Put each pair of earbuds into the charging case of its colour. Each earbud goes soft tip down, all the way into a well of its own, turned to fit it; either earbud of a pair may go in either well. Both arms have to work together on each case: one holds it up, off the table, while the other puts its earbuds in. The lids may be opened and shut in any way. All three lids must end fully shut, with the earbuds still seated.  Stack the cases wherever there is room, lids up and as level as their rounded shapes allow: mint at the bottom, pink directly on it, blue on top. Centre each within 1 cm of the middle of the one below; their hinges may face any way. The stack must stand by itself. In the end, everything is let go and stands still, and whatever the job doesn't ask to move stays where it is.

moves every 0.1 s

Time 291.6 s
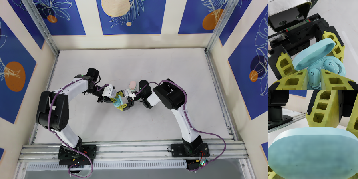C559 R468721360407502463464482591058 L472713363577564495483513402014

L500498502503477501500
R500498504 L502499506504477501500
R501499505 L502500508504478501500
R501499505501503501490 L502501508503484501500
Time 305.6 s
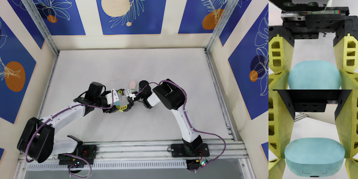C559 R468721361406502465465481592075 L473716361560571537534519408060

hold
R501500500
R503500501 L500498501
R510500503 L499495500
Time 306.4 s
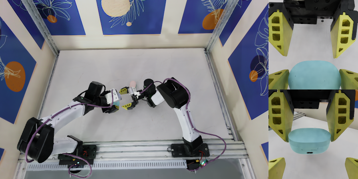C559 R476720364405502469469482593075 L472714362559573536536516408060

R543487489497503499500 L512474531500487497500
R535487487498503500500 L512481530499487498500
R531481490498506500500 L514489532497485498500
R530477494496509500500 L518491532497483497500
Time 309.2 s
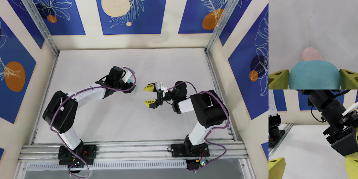C559 R509699361400500498498502600075 L490710393547568557577500436060

L500499502
hold
hold
hold
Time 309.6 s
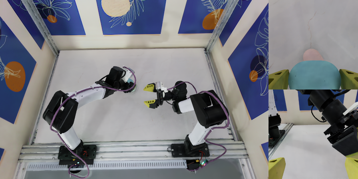C559 R509699361400500498498501600075 L490710393547567558577500437060

hold
hold
hold
L503506502
L505509505
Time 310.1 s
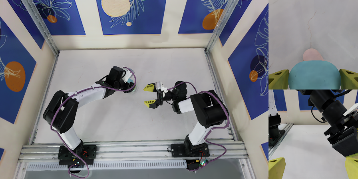C559 R509699361400500498498501600075 L490711393546568557578500437060

L507511507
L506504507
L507497508
L508494510503500498500
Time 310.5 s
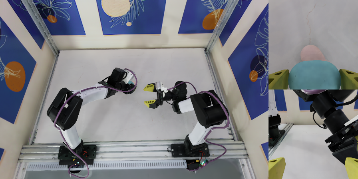C559 R509699361400500498498501600075 L491716394545570555578500437060

L509495511503500498500
L508497510503500499500
L508497509
L507495509
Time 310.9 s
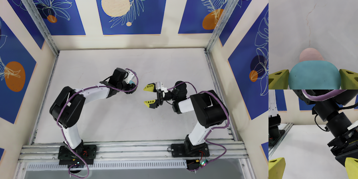C559 R509699361400500498498501600075 L492718395545570555578500437060

L506493508503500498500
L504491507503500498500
L504491506
L503492505
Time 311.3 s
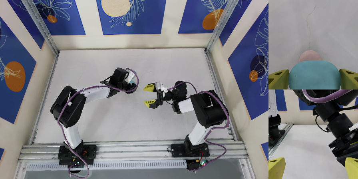C559 R509699361400500498498501600075 L493718396546569556578500437060

L503492505
L503493504
L502494503
L501498501
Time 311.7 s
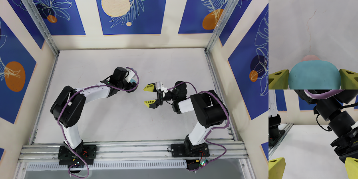C559 R509699361400500498498501600075 L494716397546568557578500437060

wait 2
L500502501
L501505502
L502507503
L502509503
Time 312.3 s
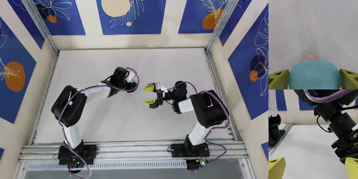C559 R509699361400500498498501600075 L494718398546568557578500437060

L502508503
L502506504
L502506504
L503506504
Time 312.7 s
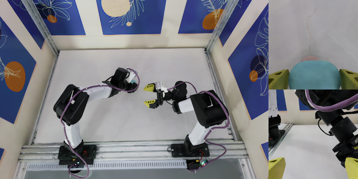C559 R509699361400500498498501600075 L495720399546568557578500437060

L502504503
L501502502
hold
hold
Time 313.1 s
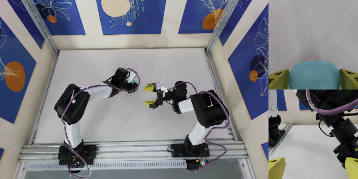C559 R509699361400500498498501600075 L495721399547567557578500437060

hold
hold
L500501500499500500527
L500501500499500500527
L500501500499500500517
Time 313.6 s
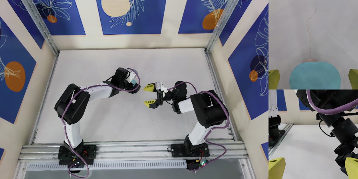C559 R509699361400500498498501600075 L495720400547567558578500437085

L499502499
L499503498
L499503499
L499503499
L499503499
L498499497
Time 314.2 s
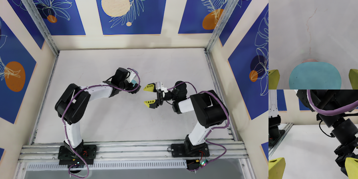C559 R509699361400500498498501600075 L495721400547567557578500437086

L497495496
L493487492
L489479487
L482469480
L477461474
L471465467
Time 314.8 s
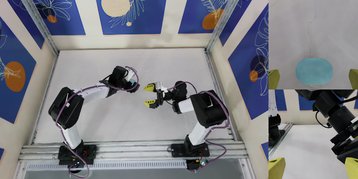C559 R509699361400500498498501600075 L493711396548565559578500437086

L466476464498501502500
L464488464496501503500
L465495467495501504500
L471498470496502504500
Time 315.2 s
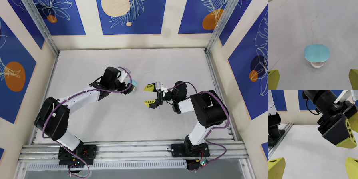C559 R509699361400500498498501600075 L485703389547565560579500438086

L475499473496503503500
L479501475497503503500
L481501478497503503500
L484502479497503503500
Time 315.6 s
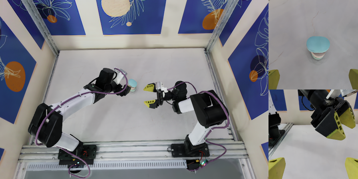C559 R509699361400500498498501600075 L481701385547565559579499438086

L485502481497503503500
L485503482498503503500
L485503482498503503500
L484503482498503502500
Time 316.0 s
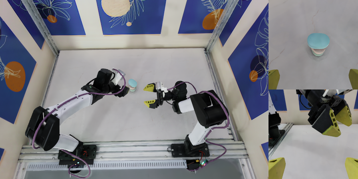C559 R509699361400500498498501600075 L479700383547566559579500438086

L487503484498502502500
L489504485498502502500
L492505487498503502500
L492506487498503503500
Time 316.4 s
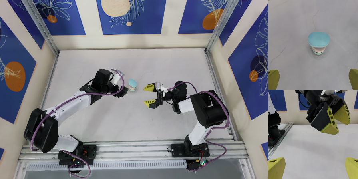C559 R509699361400500498498501600075 L477700382547566559579499438086

L492506487498503503500
L492506488498502502500
L493505490498502502500
L496503494
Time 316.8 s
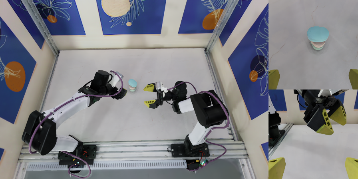C559 R509699361400500498498501600075 L476701380547567558578500437086

L499502497
hold
hold
hold
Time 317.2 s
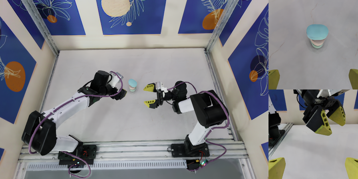C559 R509699361400500498498501600075 L476701379547568557577500436086

hold
hold
hold
hold
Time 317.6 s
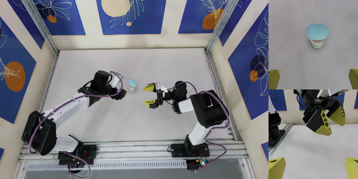C559 R509699361400500498498501600075 L476701379547568557577500436086

hold
hold
hold
hold
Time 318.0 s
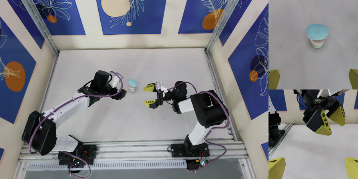C559 R509699361400500498498501600075 L476701379547568557577500436086

hold
hold
hold
hold
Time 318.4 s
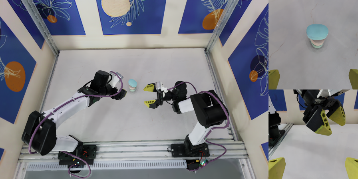C559 R509699361400500498498501600075 L476701379547568557577500436086

done
